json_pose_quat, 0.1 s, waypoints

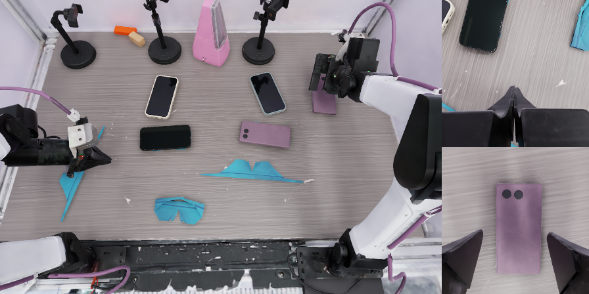R 491 -344 56, 70 -9 -71, -12 -99 0, 85. L 237 266 90, 23 -77 -59, -96 -29 2, 0. Camera 15 -13 709, 38 -1 -92, 0 -100 1
{"right": {"position": [0.491, -0.344, 0.056], "rotation": [0.025, 0.923, -0.055, 0.380], "gripper": 0.085}, "left": {"position": [0.237, 0.266, 0.090], "rotation": [0.274, 0.720, -0.527, 0.358], "gripper": 0.000}}

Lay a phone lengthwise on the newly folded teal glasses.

{"right": {"position": [0.487, -0.343, 0.045], "rotation": [0.018, 0.928, -0.050, 0.370], "gripper": 0.086}, "left": {"position": [0.236, 0.266, 0.090], "rotation": [0.274, 0.722, -0.528, 0.353]}}
